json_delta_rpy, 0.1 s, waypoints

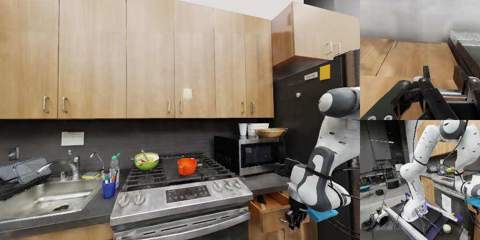R 306 -390 42, 14 -7 -99, 39 92 -1, 39. Camera 173 474 605, 80 -60 3, -60 -80 -1

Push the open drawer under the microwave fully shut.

{"arm": {"position": {"x": 63.0, "y": -34.1, "z": -5.2}, "rotation": {"roll": -1.0, "pitch": -4.4, "yaw": -2.2}, "grip": 0.43}}
